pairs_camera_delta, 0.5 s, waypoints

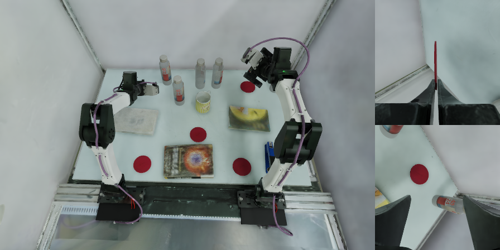R 327 -251 936, -24 -43 87, 53 -81 -25, 87. L -289 -214 1103, 2 -39 92, 3 92 38, 4. Camera 950, -3 -50 -86

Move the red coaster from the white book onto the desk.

R: grip=+1 | L: position x=+1 y=-10 z=+69 rotation rx=-3.0 ry=+0.3 rz=+0.1 grip=-4
